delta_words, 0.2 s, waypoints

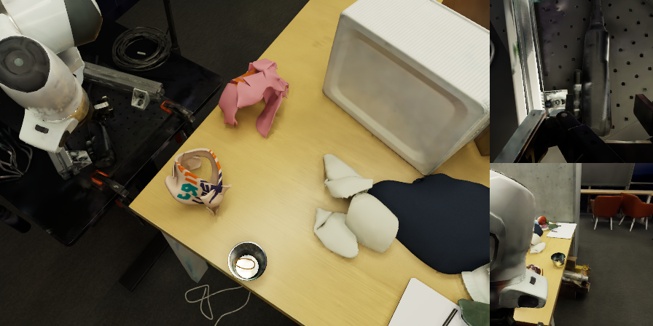R -355 626 461, -20 90 38, 89 0 46, 64. Camera 751, 0 86 50, 100 0 0

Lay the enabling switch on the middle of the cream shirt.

R left 3 down 28 away 12 tipaway 0 open 8
